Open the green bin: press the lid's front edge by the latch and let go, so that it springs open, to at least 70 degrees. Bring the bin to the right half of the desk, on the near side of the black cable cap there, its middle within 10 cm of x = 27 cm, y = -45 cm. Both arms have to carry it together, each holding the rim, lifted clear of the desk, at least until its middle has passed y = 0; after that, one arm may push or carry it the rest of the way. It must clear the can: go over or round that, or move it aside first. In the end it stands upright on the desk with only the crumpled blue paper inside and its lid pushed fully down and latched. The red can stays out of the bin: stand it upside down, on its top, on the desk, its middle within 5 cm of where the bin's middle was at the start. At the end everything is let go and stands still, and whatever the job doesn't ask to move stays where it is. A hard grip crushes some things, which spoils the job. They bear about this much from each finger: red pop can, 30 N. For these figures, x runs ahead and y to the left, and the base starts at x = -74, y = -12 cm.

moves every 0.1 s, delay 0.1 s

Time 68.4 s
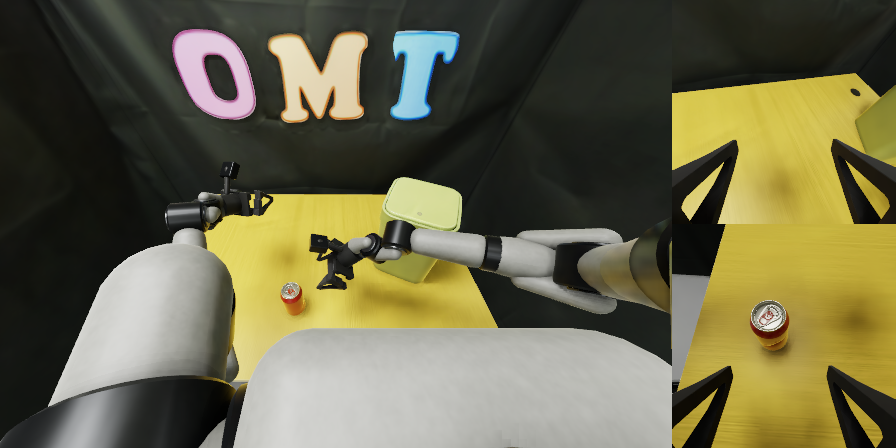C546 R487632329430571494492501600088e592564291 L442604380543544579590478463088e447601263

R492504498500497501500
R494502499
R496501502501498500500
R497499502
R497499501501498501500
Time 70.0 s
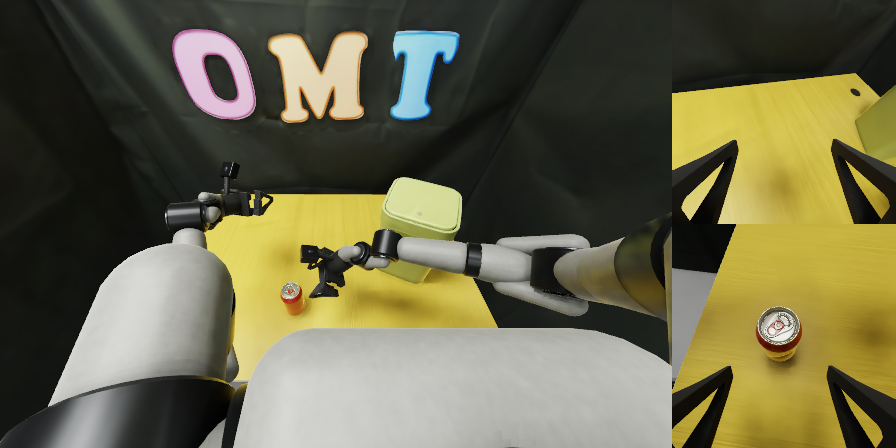C546 R481637326430571489485501599088e587569292 L442604380543544579590478463088e447601263

R501498502
R501498502
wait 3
R489509498
R478518494
R476517491
R475518491
R475524494
R483518495
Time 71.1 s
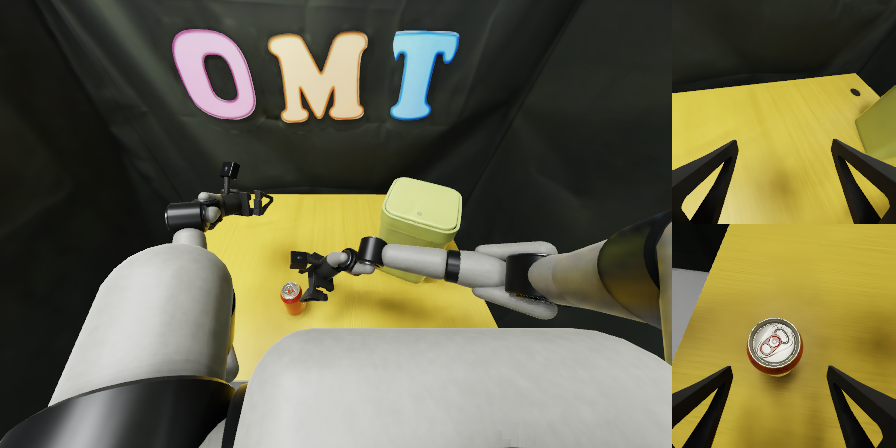C546 R473645325430571489485500599088e580574293 L442604380543544579590478463088e447601263

R483511494
R483512496
R485511497
R489507496
R495503498500500501495
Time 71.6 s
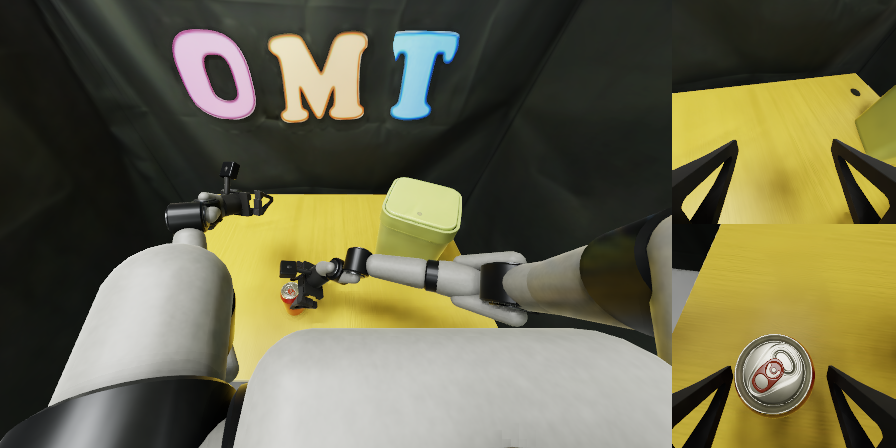C546 R466652323430571489485501599088e573579292 L442604380543544579590478463088e447601263

R497501499500500501495
R499501498500500500492
R499501498500500500492
R499501498500500500492
R499501499500500500492
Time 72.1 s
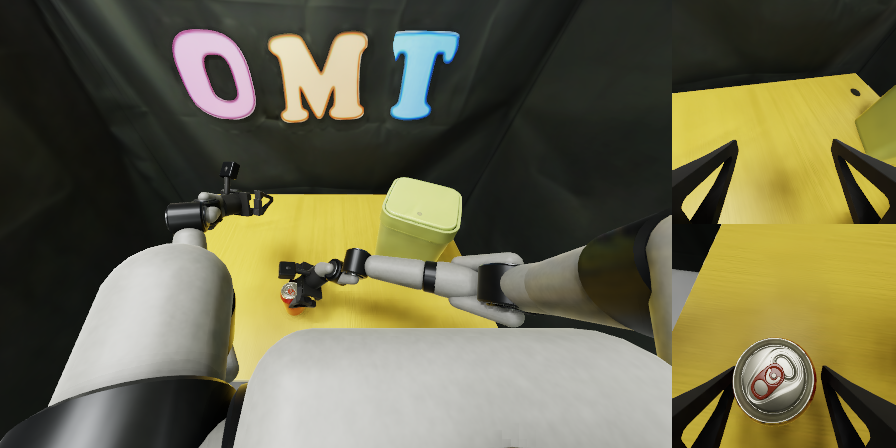C546 R466652323430570489485501599076e572580292 L442604380543544579590478463088e447601263

R499500499500500500492
R499500499500500500492
R499499500500500500492
R500499500500500500492
R500500500500500500492
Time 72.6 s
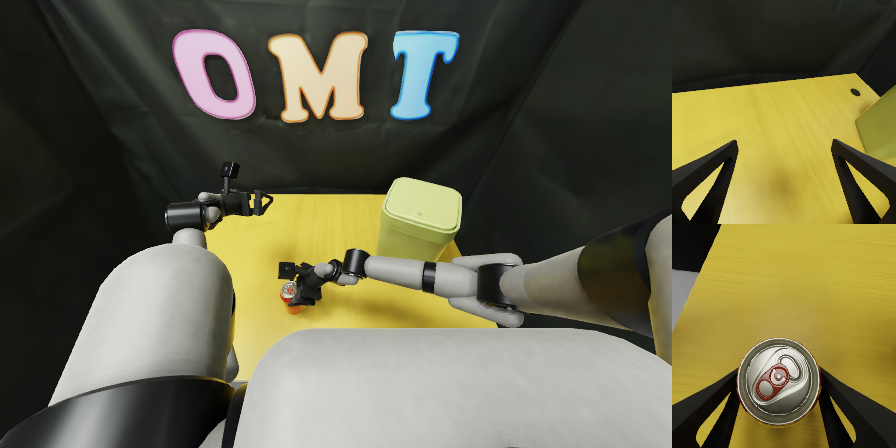C546 R465652323430570488485501599064e572580292 L442604380543544579590478463088e447601263

R500500500500500500492
R500500500500500500495
R500499500500500500495
R500485500495505503506
R500471500490509507500
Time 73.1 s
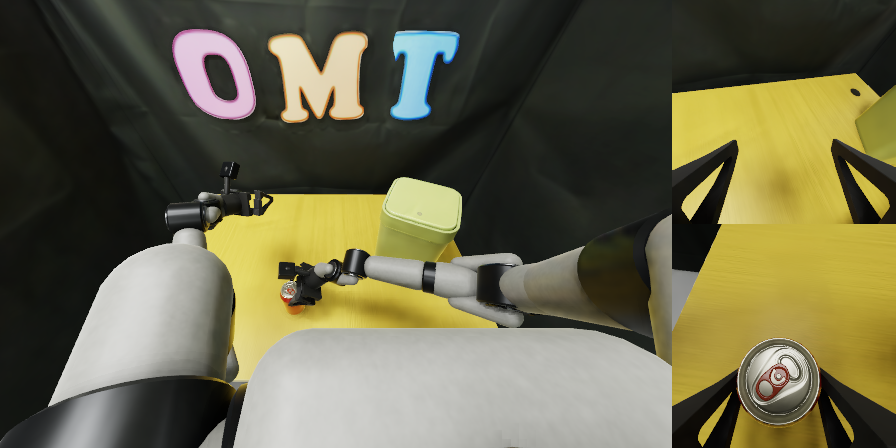C546 R465652323429570488485502599063e572580292 L442604380543544579590478463088e447601263

R499468506488511510500
R505481512487512508500
R506492515486512507500
R503495516486512508500
R500494520486511509500
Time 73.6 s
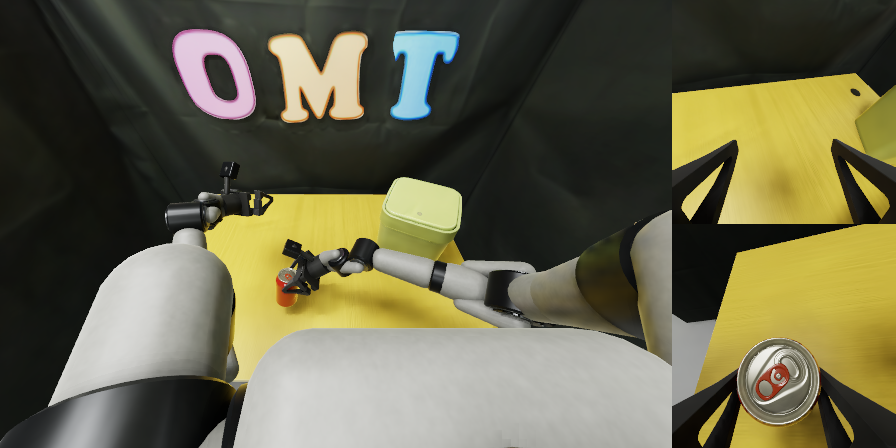C546 R464639328417554490502521598063e575583289 L442604380543544579590478463088e447601263

R500496519486511509500
R497494517486510510500
R495492517486510510500
R495492519487510510500 L495504498498499492500
R496492519487511510500 L491509496496498485500
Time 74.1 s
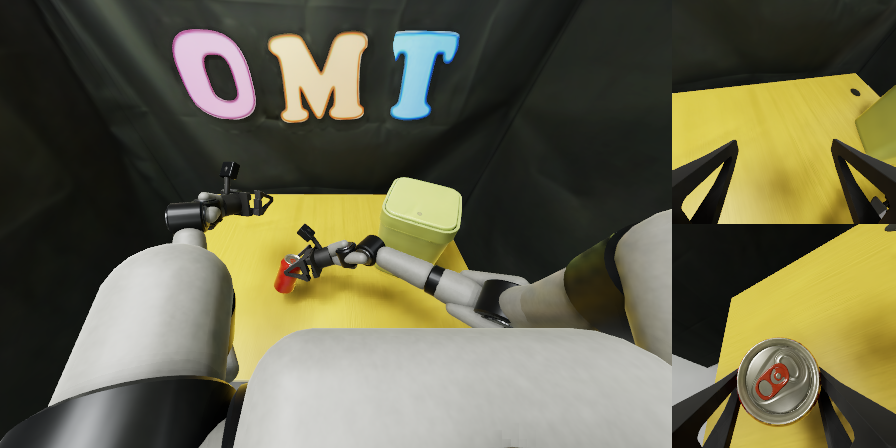C546 R464637339408539497516545588063e572588287 L441604380544544579590476463088e447601263

R496492517486510510500 L488512495495497481500
R497493517486510510500 L491508497496498481500
R497493517486510510500 L490507497497498481500
R497493517486510510500 L490508497496497481500
R496493517486511510500 L490509497496497481500
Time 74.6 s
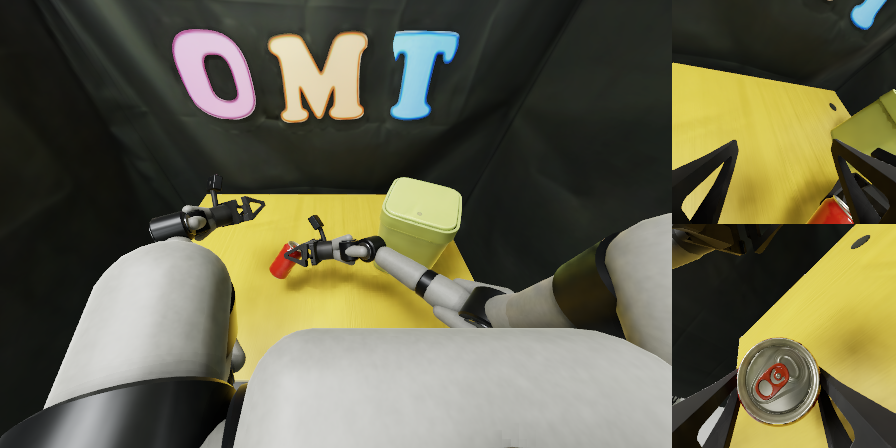C546 R463634350403523508522567571063e567592285 L435611377552535578579447470088e449601265

R497493518487511509500e484510493 L491507497496498481500
R497493516487511509500 L490507497496498481500
R496493516486511510500 L489507497496498481500
R496494515486510510500 L490507497496497481500
R498494516486510510500 L490507497496497481500
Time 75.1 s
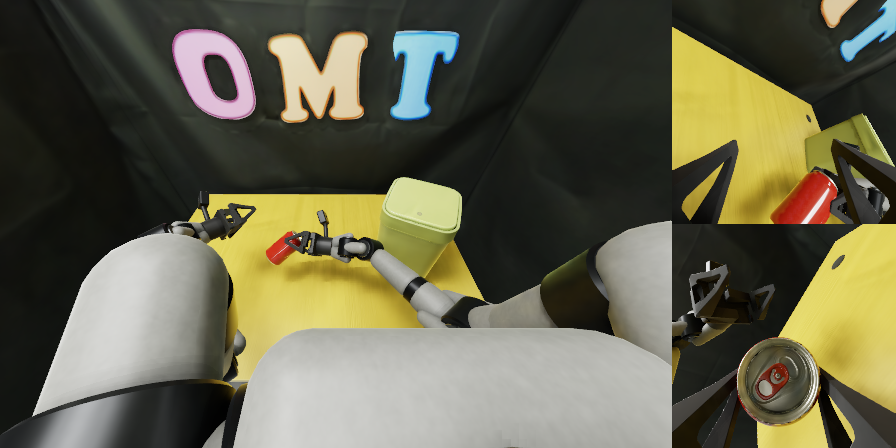C546 R462631359403511524521584549063e559596282 L430617375558523578558421479088e449599270

R498493517487511510500 L495506498497498481500
R497494516487511510500 L498506498496498482500
R497493516486511510500 L501506498495497482500
R497493516486510510500 L505505498495496482500
R497493515488509509500 L511505499496497483500
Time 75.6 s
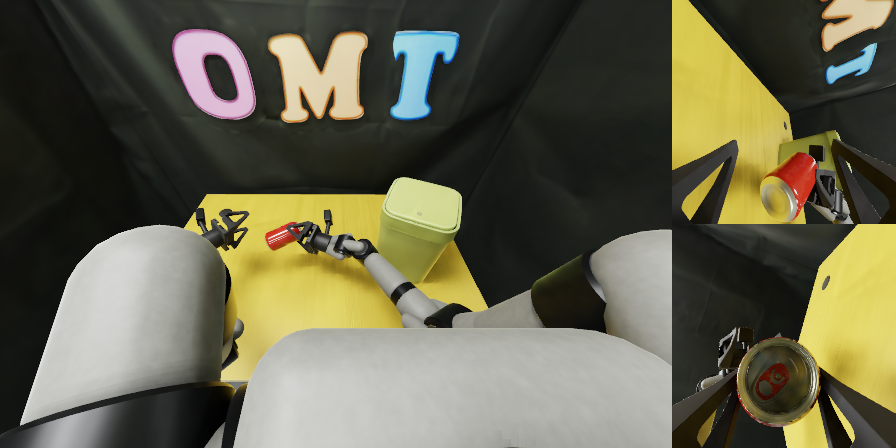C546 R462629368409503541514596524063e552598280 L428623373560511579531406490088e449596274

R497494512490508508500 L512505499496498486500
R498495510492507507500 L511504500496498488500
R499497506495504504500 L506500501498498493500
R500497506496503503500 L505500501499499495500
R501496507496504503500 L505500500499499494500e501500499
